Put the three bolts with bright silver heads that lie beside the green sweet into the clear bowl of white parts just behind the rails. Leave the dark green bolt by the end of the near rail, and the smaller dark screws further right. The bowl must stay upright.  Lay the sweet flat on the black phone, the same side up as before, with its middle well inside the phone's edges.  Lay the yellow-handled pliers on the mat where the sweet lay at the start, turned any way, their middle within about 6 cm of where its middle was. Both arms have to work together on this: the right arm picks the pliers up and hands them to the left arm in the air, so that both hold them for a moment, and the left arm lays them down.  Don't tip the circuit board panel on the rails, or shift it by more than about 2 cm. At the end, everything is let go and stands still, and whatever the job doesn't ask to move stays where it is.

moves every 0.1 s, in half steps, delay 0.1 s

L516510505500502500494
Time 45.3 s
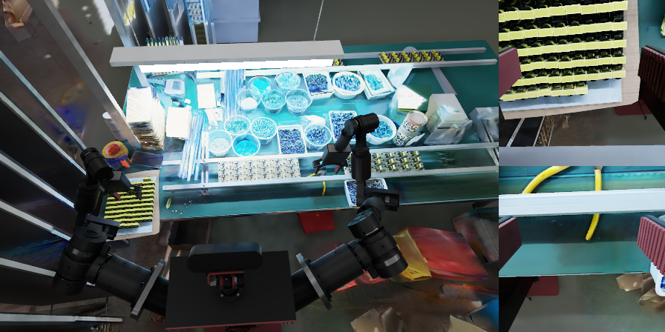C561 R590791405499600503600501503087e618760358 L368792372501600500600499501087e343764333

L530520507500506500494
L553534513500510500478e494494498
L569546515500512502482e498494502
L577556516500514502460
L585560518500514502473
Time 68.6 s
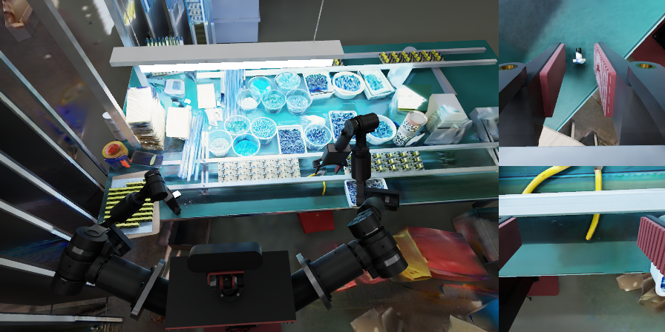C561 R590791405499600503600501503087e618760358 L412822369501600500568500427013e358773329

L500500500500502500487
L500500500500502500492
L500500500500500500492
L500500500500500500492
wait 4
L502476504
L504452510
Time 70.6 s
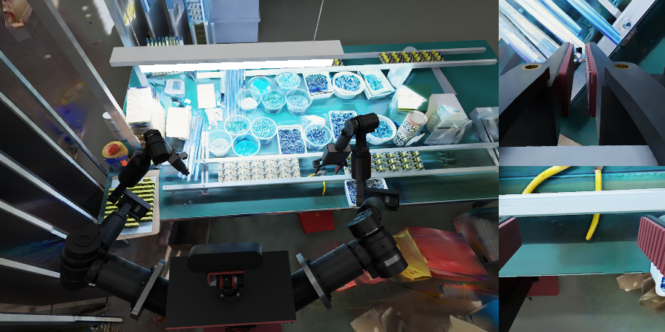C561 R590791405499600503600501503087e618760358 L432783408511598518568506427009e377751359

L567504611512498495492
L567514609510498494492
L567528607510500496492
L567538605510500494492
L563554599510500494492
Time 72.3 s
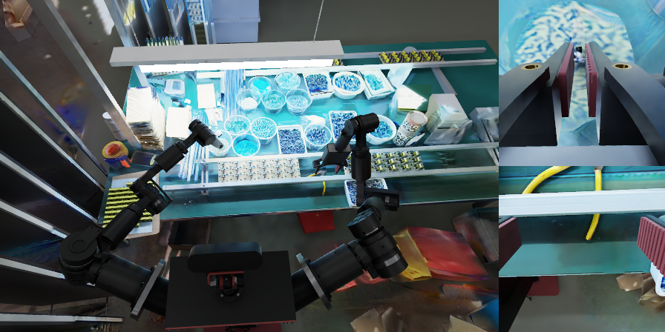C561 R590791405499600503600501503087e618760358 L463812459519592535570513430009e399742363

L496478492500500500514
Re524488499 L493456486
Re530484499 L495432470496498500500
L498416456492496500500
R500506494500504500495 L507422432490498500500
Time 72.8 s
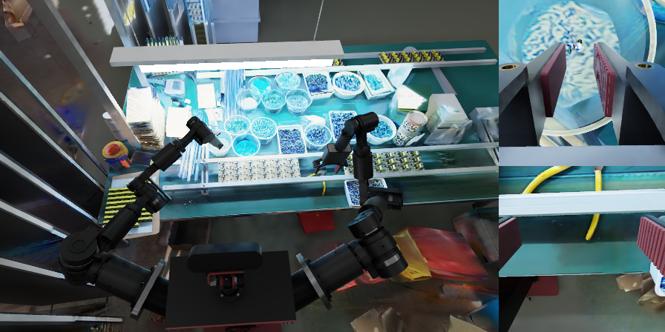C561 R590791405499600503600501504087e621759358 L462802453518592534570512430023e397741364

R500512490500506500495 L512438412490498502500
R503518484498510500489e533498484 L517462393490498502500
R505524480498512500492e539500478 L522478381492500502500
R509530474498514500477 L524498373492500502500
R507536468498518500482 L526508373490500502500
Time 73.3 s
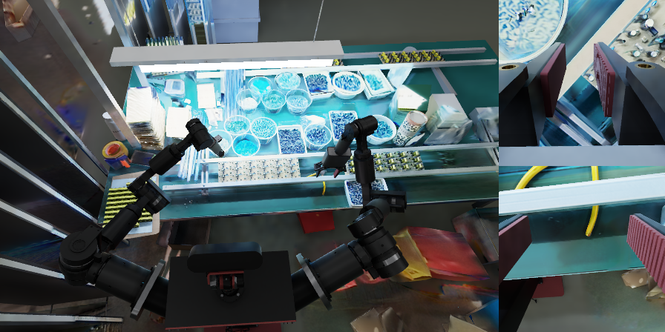C561 R591795402500600502600500495072e625760355 L466790428516595526572507431023e397743362

R508542466498520500462 L526516373490500502500
R507546468498522502476e530518457 L526522373492500502500
R507546474498524502478e534512460 L526528373492500502500e505534472
R509546478496522500500 L526534375492500502500e503530474
R505540486496518500500 L522536381492502504500
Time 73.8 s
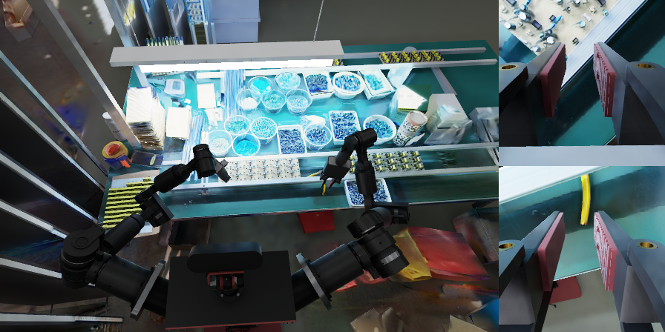C561 R594807395500600501596500473024e628767345 L473796393514597518574502433023e401754354

R502536492498516500500 L521538385492502502500
R500528496498514500500 L518532409492500500500
R498522496498510500500e521494489 L513524431e494506494
R498510498e522490495 L508512464e490494510
R500504496 L498504492
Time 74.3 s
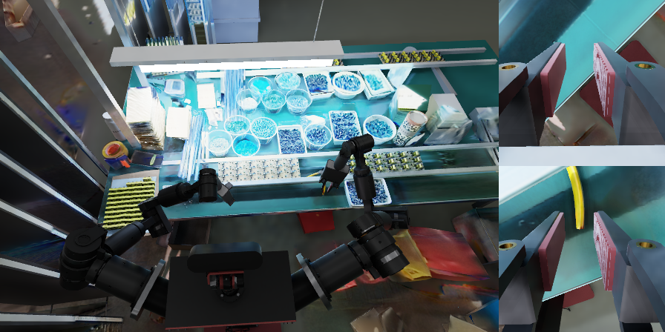C561 R595813394501600500593499463024e628769341 L477803373513598513575499433023e402759349

R496502498
R496500498
R496500498
R496500498
hold
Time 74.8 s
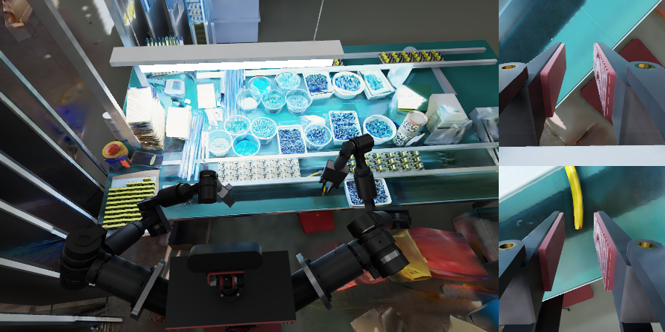C561 R595813394501600500593499464024e629769341 L476803372512598513574500433023e402759349

hold
hold
hold
hold
R500516500500498500500
R502532500500496500500
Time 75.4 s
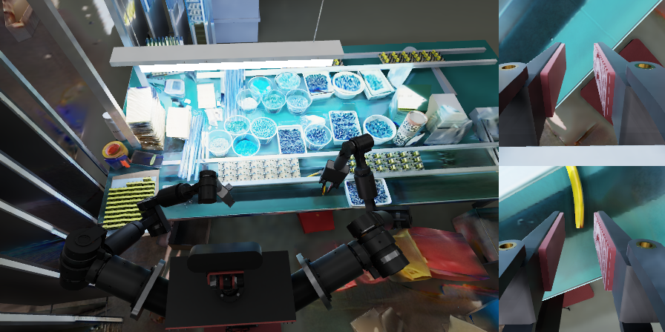C561 R594814394500600500593500464024e630769340 L476803372512598513574500433023e402759349

R502534500
R500530502
R500522502
R500514500
R500506498500500500476
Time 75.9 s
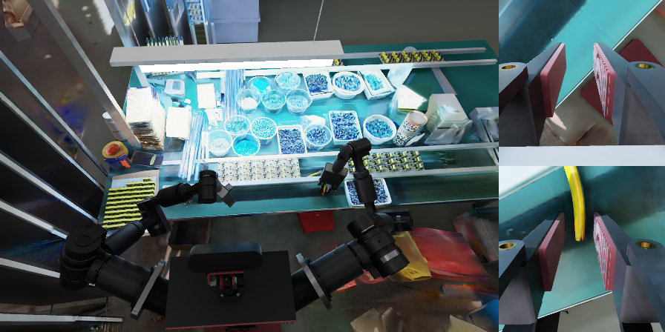C561 R595821394500600500594500465024e631770337 L476803372512598513574500433023e402759349

R500504498500500500476
R500502500500500500487e510494500
R500500500500500500492e510494500
R500500500500498500492
R500500500500500500492
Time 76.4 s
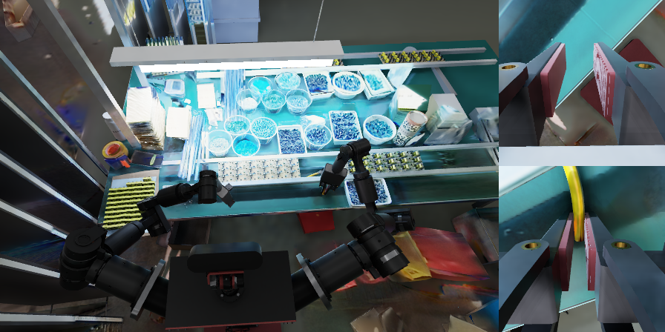C561 R595821394500600500594500465009e632769337 L476803372512598513574500433023e402759349

hold
R492490498
R484480493
R453484476
R426490460
R404494449498498502492
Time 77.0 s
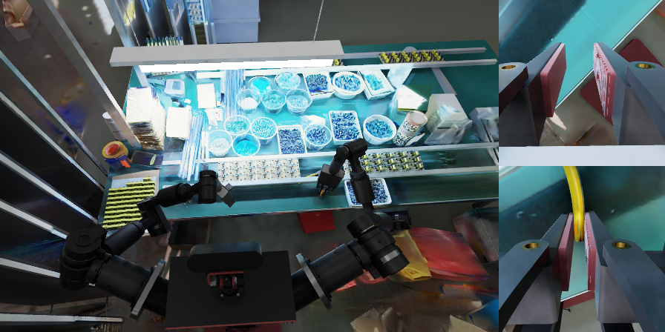C561 R586819389501600499593499464009e630768341 L476803372512598513574500433023e402759349

R394494447
R388494447498498502492
R401496443498494498492
R402496445500494498492e496410588
R398496447500494500492e439474557
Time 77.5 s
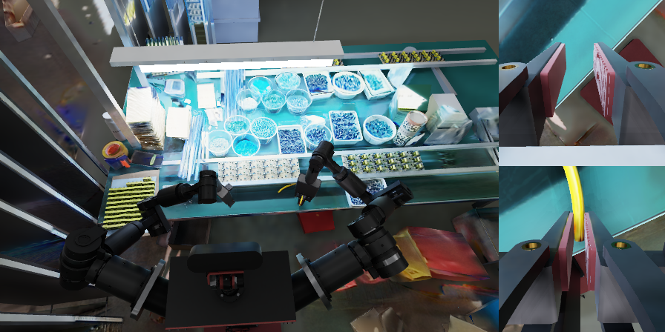C561 R561818377500600497592499461009e629758353 L476803372512598513574500433023e402759349

R396494451e400522531
R386492453
R390488459
R394488461
R400486465500496500492
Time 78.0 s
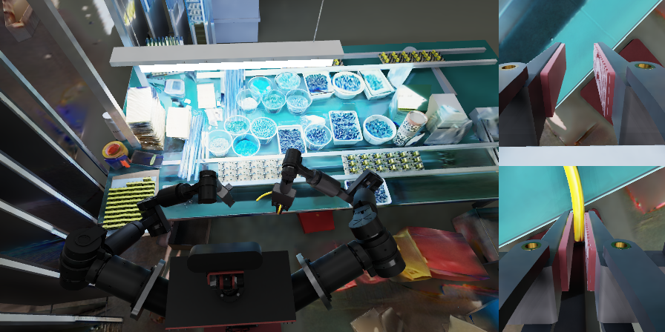C561 R531816365500600498593500463009e603758361 L476803372512598513574500433023e402759349

R401484471
R403480475502496500492
R401478477
R415480480502496500492
R431484485
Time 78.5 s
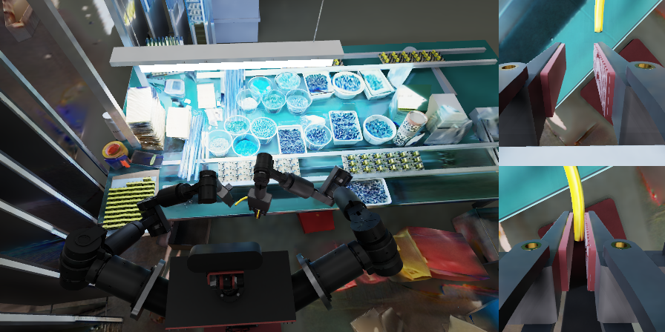C561 R507811359500600499594500466009e580757362 L476803372512598513574500433023e402759349

R464492492
R490498498
R502500498
hold
hold
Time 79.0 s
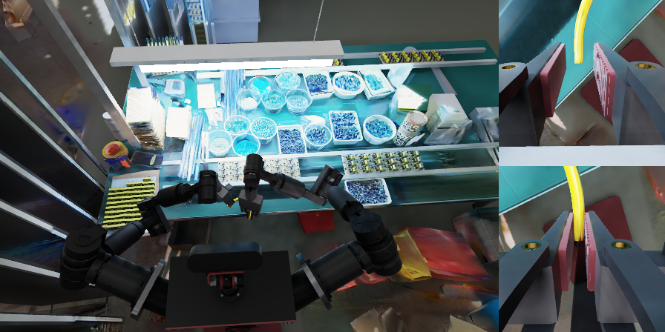C561 R502810358500600499594500467009e572756362 L476803372512598513574500433023e401759349

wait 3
L494514504
L486526509498502498500
L494528506
L504524500500498502500e487490513
L510522498e491484518
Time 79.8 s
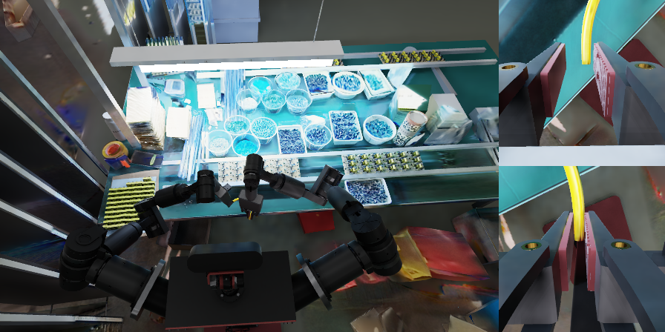C561 R502810358500600499594500467009e573756362 L476808373513598512574498433023e398760349

L506520502
L504516502
L502512502
L500508502500500502477e494490510
L500504500500500502477e496490510
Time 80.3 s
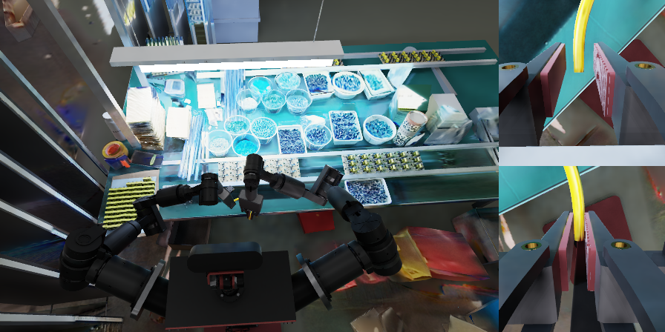C561 R502810358500600499594500467009e573756362 L477811373513598512574499433018e397759350

L500500502500500500488
L500500500500500500493
L500500500500500500493
L500500500500500500493
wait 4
R500500502502500500516
R500500500502500500516
R500482500500500498515
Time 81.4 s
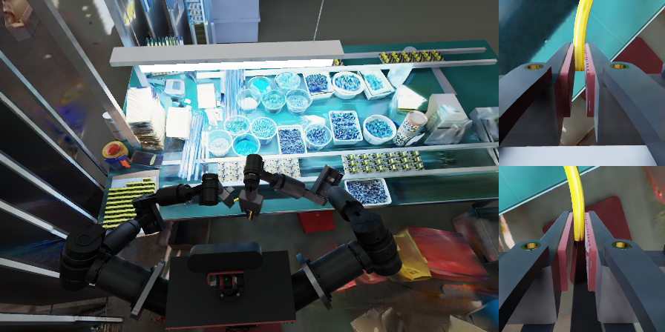C561 R502810358500600500594500467014e573756362 L477812373512599512574499432007e396758351

R502466500500500500505
R516456497500500500514 L483500485500494500493e482496507
R532452493500500500514 L465502470498488502493e474502503
R553450490502500500513 L436504451496480504493
R569448487502500500506 L419506434494472506493
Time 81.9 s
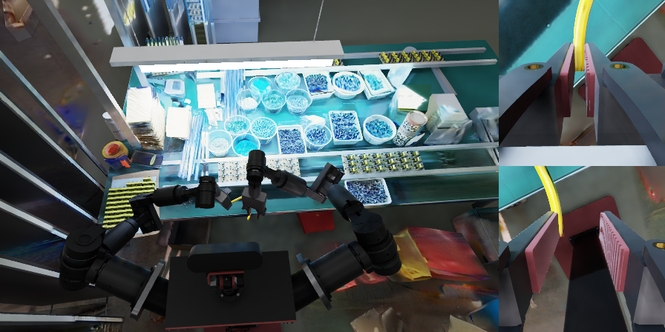C561 R509799357501600500594499466036e573753365 L470812367510599512580499440007e392760350

R561458489 L411506428494468506493
R546470492e535480522 L407506428494466506493
R524486497e529474523 L405508434494462506493
R508496502 L405508441494458504493
L404508459498454504493
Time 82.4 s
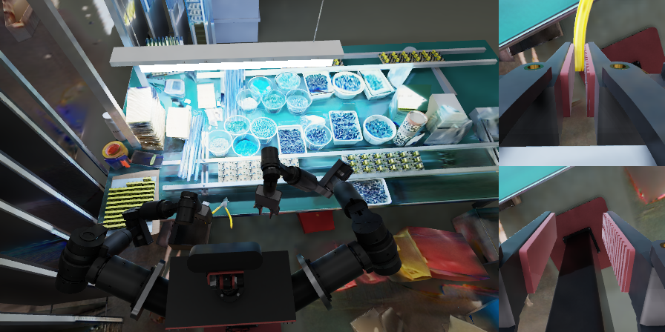C561 R519793355501600500594499466038e579750368 L449813352502600509595501468007e384769341

L403510473500450506493
Re515478517 L408510498500446504493
Re517474519 L411510518502444502493
R504500504 L418510536504448502493
L430512539504448500493
